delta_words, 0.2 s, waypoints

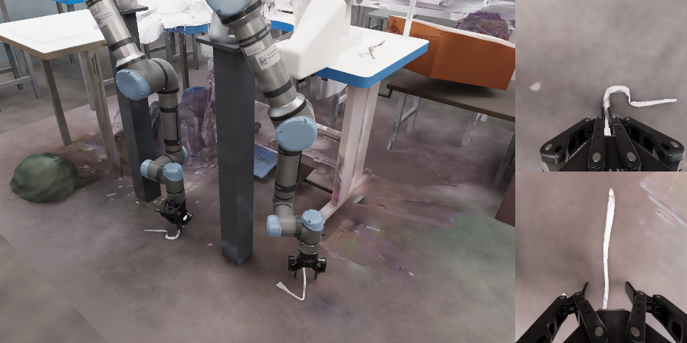R 207 1195 1068, 1 100 6, 100 0 -6, 75. L -325 1190 1332, 0 100 0, -99 0 16, 9. Camera 1213, 1 55 83, 100 -2 0

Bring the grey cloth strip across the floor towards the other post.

R left 3 down 1 away 1 tipaway 0 close 1 L right 0 close 9
